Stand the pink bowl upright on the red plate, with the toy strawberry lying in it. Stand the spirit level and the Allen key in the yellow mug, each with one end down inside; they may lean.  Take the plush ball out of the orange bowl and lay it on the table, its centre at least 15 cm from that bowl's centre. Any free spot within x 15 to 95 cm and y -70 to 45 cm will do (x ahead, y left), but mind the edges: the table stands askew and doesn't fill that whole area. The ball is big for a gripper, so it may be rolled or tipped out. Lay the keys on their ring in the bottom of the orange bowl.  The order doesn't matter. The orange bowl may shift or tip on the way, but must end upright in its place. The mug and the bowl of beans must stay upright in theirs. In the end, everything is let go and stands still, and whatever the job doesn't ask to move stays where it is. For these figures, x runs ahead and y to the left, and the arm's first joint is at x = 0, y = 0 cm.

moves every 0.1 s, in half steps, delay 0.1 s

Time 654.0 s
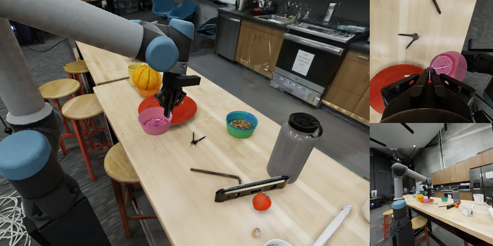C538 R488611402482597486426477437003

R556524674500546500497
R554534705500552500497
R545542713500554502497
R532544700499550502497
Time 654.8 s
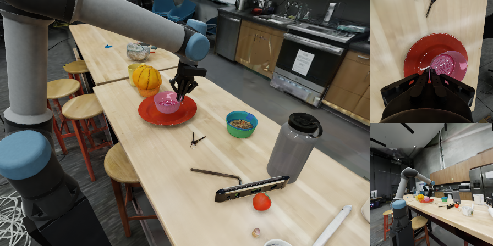C538 R497619442478597492409476467003

R500506516
R499502506
hold
hold
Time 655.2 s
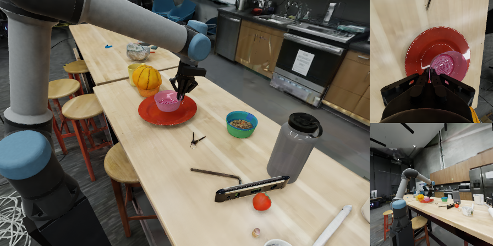C538 R497619444477597493408476468003

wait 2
R498512499
R495524497
R495528497
R495530497
R495528497
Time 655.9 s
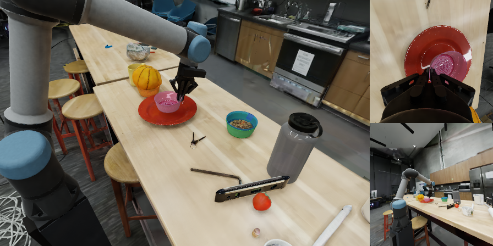C538 R497621444477597493408476468003

R496524499
R498520499
R498516499
R498512499
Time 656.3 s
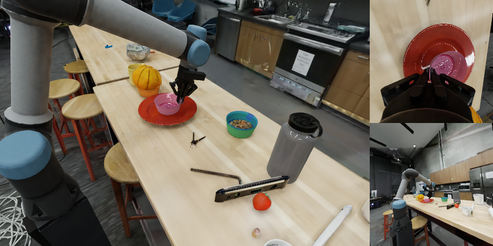C538 R497624444477597493408476468003

R498508499498500500519
R498506499498500500519
R497504497498500500519
R497504497498500500519
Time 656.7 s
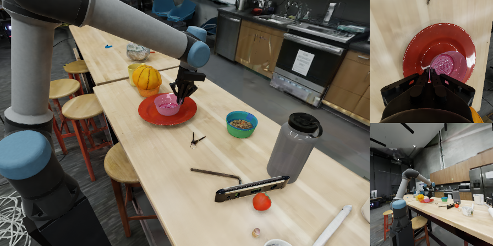C538 R497625444477597493408476469007

R498502499500500500510
hold
hold
hold
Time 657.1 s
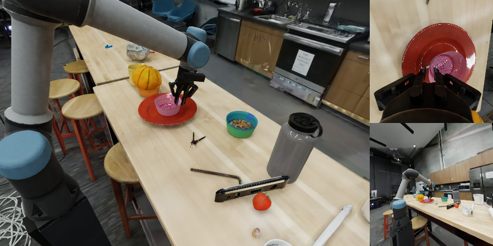C538 R497625444477597493408476469022

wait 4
R507468502
R514440505
R512406481503512497500
R508382455508524492500
R496372423514538488500
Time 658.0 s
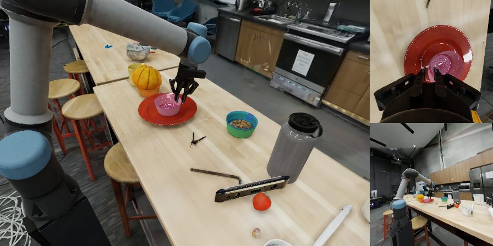C538 R497620444477597493408476469022

R488368398517548486500
R480372381519554485500
R473376373521558483500
R478406400515546486523
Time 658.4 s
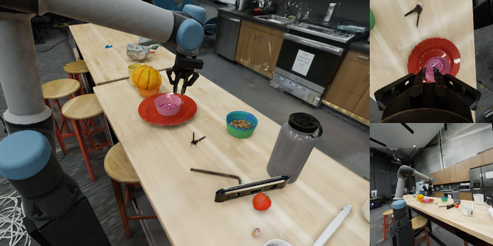C538 R496602431483598505402484488022

R480418410516542488523
R482428418514538488523
R487448439510528491523
R492464457507520494512
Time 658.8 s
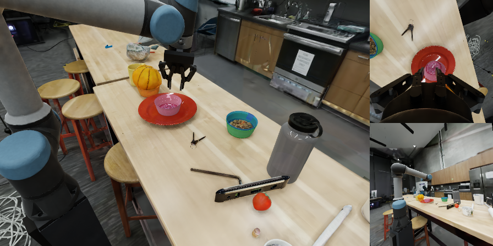C538 R493592420490599514401489504045

R496480474503510497500
R499490486
R501496494
R499498496
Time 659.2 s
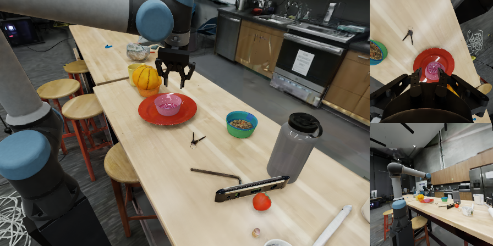C538 R493590418492598516401490508045

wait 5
R506504499500502500500
R517510494503508497500
R537520485505516497500
R561532471509524494500
